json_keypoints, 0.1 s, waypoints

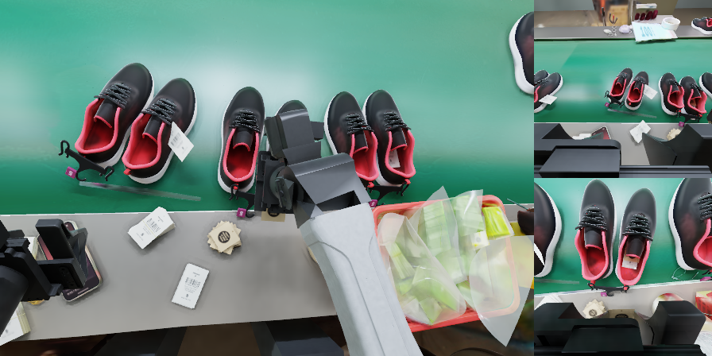R 389 -111 120, 19 -2 -98, -7 -100 0, 45. L 338 214 240, 76 2 -65, 1 -100 -2, 74. Camera 339 -8 661, 18 -16 -97, -3 -99 16
{"right": {"points": [366.3, -109.4, 238.1, 391.3, -78.7, 120.2, 386.7, -143.8, 120.3]}, "left": {"points": [246.9, 211.3, 318.7, 337.9, 166.9, 239.1, 337.3, 260.4, 241.3]}}

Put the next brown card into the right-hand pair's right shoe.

{"right": {"points": [376.5, -169.1, 249.3, 416.7, -138.7, 136.1, 417.4, -200.0, 136.5]}, "left": {"points": [246.9, 211.2, 318.3, 337.7, 166.6, 238.5, 337.3, 260.2, 240.7]}}
